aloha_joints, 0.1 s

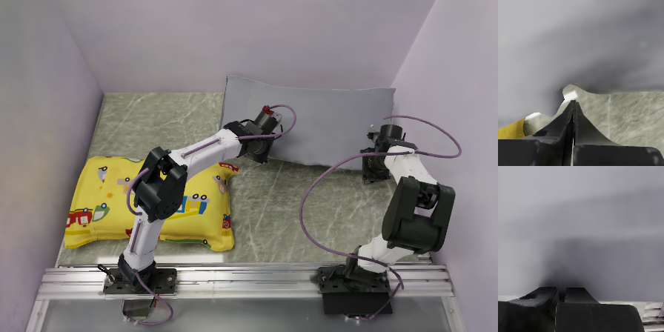R joints -15 90 58 -38 -2 -10, 299 -388 76, 34 -6 -94, -9 -100 4, 0. L joints -45 121 100 -35 -8 -18, 372 -47 100, 48 -28 -83, -43 -90 5, 0. Camera -175 6 965, 51 -1 -86, -1 -100 1
[-0.787, 2.120, 1.744, -0.618, -0.148, -0.309, 0.00, -0.268, 1.570, 1.004, -0.655, -0.028, -0.179, 0.00]

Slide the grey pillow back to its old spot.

[-0.786, 2.178, 1.782, -0.650, -0.181, -0.317, 0.00, -0.272, 1.583, 1.059, -0.585, -0.089, -0.182, 0.00]
